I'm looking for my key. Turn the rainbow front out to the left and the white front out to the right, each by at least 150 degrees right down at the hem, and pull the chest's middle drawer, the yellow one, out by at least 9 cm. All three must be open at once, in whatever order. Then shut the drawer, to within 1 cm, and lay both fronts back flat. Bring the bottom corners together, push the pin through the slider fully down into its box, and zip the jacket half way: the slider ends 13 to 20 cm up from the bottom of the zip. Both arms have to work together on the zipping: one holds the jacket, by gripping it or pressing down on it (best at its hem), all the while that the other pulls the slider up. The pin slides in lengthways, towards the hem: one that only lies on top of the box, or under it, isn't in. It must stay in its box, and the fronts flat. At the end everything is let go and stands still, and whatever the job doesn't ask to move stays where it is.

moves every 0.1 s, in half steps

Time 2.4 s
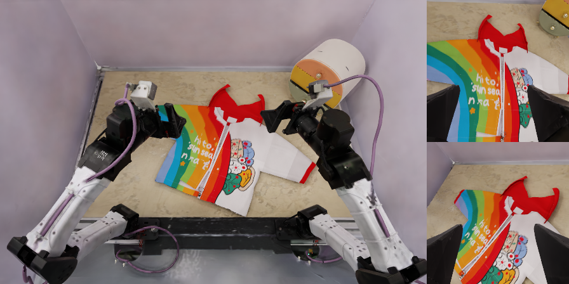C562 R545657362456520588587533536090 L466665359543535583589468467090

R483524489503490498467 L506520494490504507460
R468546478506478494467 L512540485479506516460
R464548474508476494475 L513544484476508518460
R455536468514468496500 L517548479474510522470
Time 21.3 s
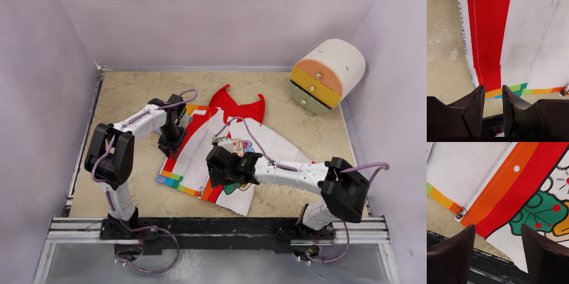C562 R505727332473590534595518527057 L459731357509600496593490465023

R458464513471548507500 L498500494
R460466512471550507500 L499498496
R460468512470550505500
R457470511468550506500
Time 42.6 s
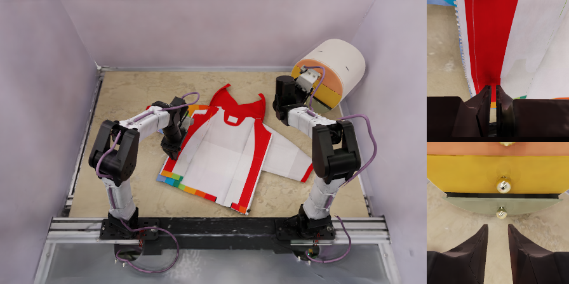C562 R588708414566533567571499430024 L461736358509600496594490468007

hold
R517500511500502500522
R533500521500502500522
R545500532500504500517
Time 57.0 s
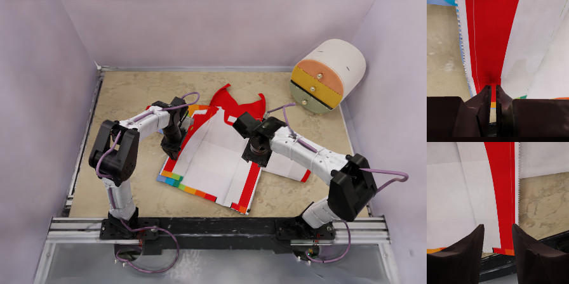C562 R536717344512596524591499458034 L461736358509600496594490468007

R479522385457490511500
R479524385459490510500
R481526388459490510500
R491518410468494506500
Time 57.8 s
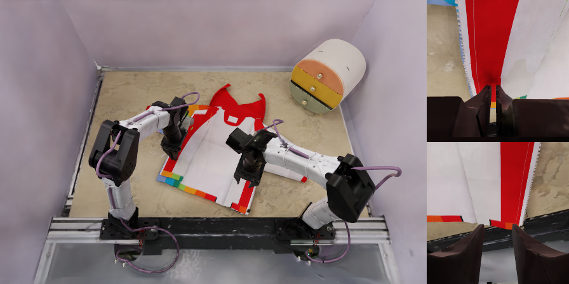C562 R528724328500600504593501464034 L461736358509600496594490468007

R512536468488498496500
R513534470489498495500
R513532470488496493500
R516530470488496493500
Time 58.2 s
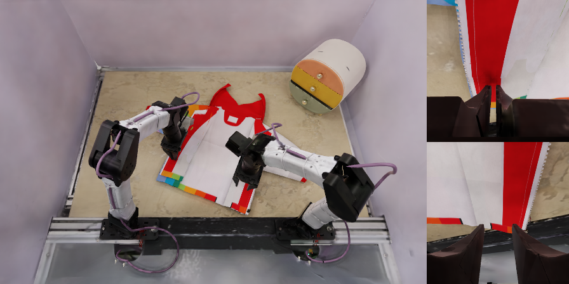C562 R527728327498600503593503464034 L461736358509600496594490468007

R517530472488498493500
R521528470488498493500
R521524470487498492500
R522518471489498491500
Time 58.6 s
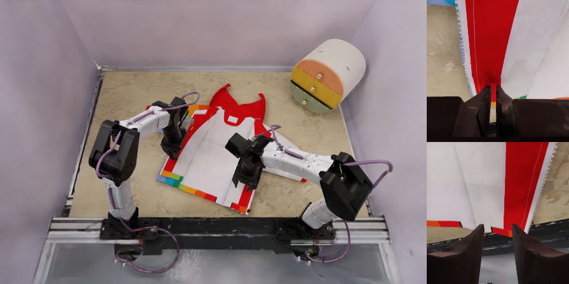C562 R527730326497600503593503464034 L461736358509600496594490468007

R523514473489498491500
R523512473489496491500
R525512472489496491500
R525512472489496491500
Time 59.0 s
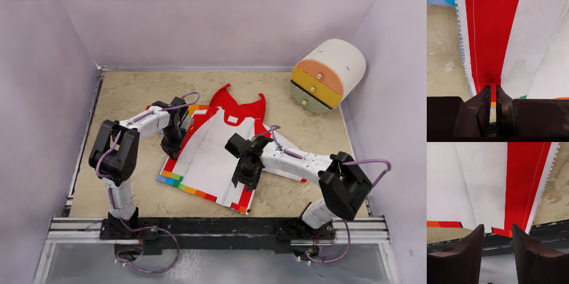C562 R527731326497600502593503464034 L461736358509600496594490468007

R526510474491498489500
R520506480492498491500
R514502486494498494500
R509500492
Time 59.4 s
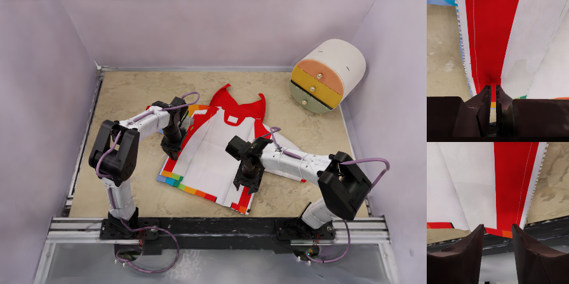C562 R528732324500600499593499464034 L461736358509600496594490468007

R507500496
hold
hold
hold
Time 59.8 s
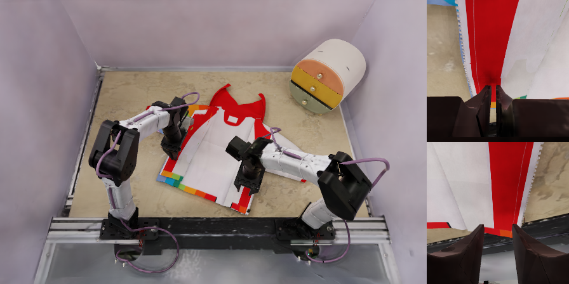C562 R529732323501600498593498464034 L461736358509600496594490468007

hold
R501508502500498500488
R503514501500498500488
R503520501501498502491
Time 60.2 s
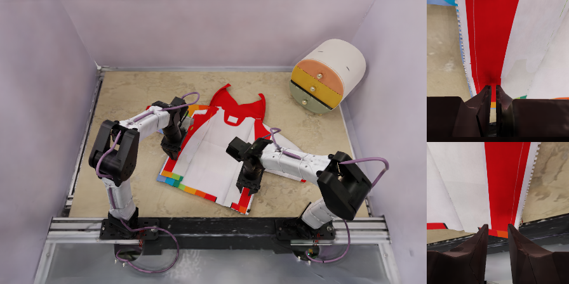C562 R530733322502600497594497466023 L461736358509600496594490468007

R501522502
R496516508
R491514511505500504500
R487512513505500504500
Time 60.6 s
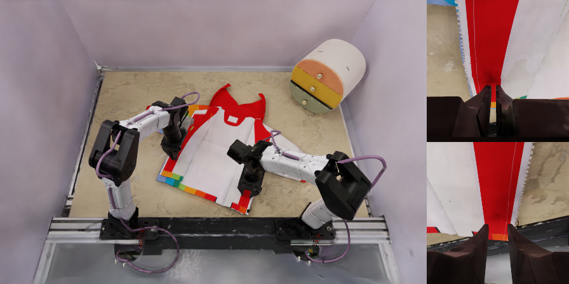C562 R531735321503600496594496466023 L461736358509600496594490468007

R489514512505500504500
R491512511505500504500
R491508511505500504500
R491506511505500504500
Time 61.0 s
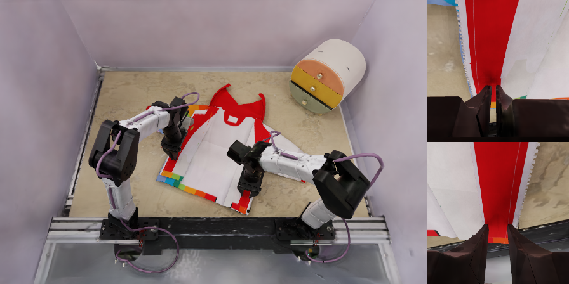C562 R531736321502600496594496467023 L461736358509600496594490468007

R491504511
R492504510
R492502510
R494502509
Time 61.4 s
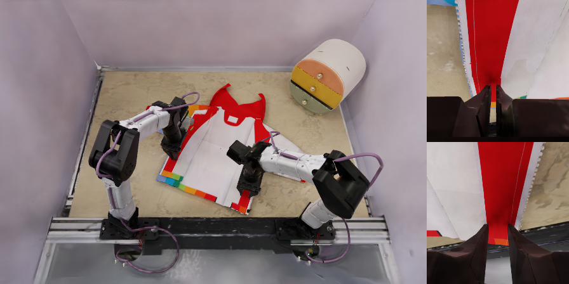C562 R530737322501600497594498467023 L461736358509600496594490468007

R496502508
R499500506
hold
hold
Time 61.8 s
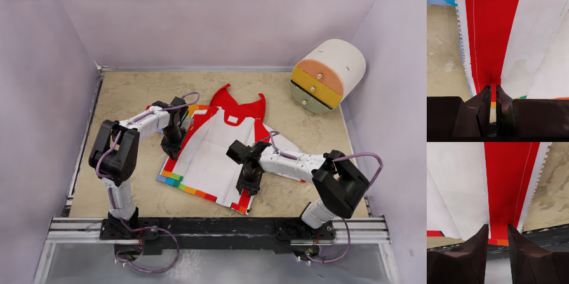C562 R530737322501600497594499467023 L461736358509600496594490468007

hold
R501500502502502499478
R501500502502502499478
R501500502502502499486
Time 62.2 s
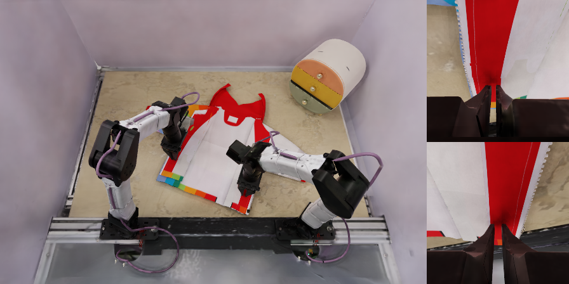C562 R530737322500600498594499467008 L461736358509600496594490468007

R503500501502500499493
R503500501502500499493
R503500501502500499493
hold
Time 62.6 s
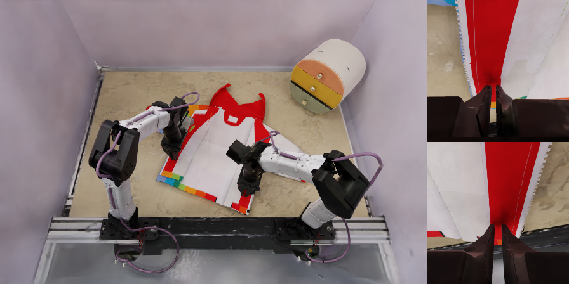C562 R530737322501600498594499467008 L461736358509600496594490468007

hold
hold
hold
hold
R497480502497500492493
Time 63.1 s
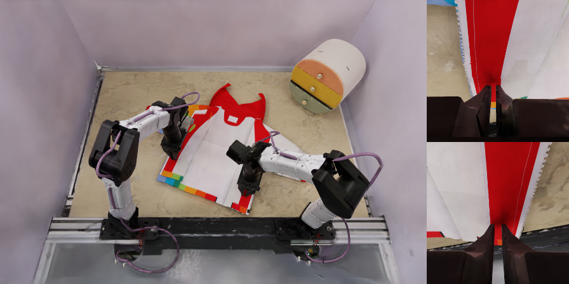C562 R530737322501600498594499467007 L461736358509600496594490468007

R492462503496500486493
R479446509493502483493
R472442512492502481493
R463448513491502479493
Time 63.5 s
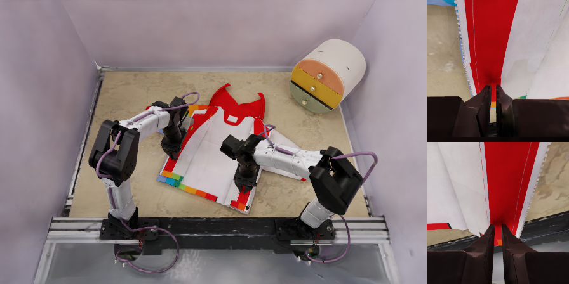C562 R527731324508600496594491467007 L461736358509600496594490468007

R460456512492504477493
R454466514492504477494
R451476513492504477493
R468484506493504483494
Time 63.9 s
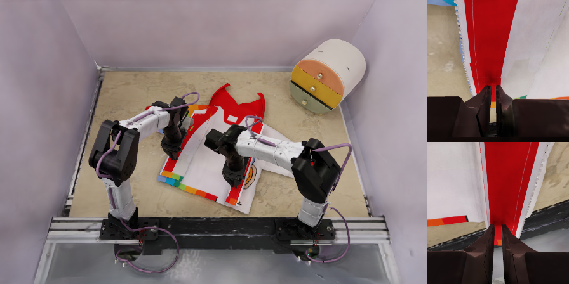C562 R519726327517598493593482468007 L461736358509600496594490468007

R473492506493504483494
R479494504493504483494
R471496507493504483494
R476498504495504489494
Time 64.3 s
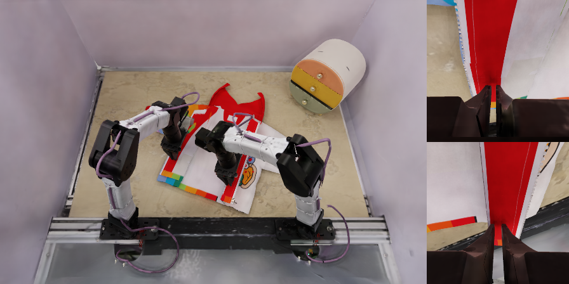C562 R515727329523597491592476469007 L461736358509600496594490468007

R484500501496504491494
R489500498497504495494
R484504501497504495494
R481508500498504497494
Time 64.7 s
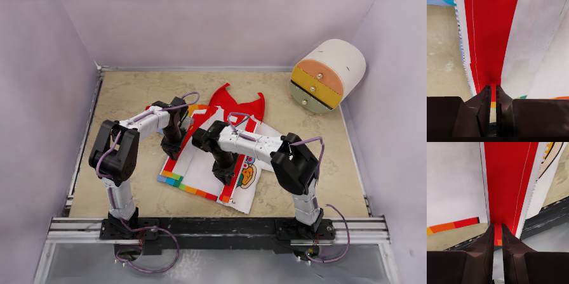C562 R513728330525596490591473469007 L461736358509600496594490468007

R479510502498504497494
R479510502498504497494
R484508501
R487506499
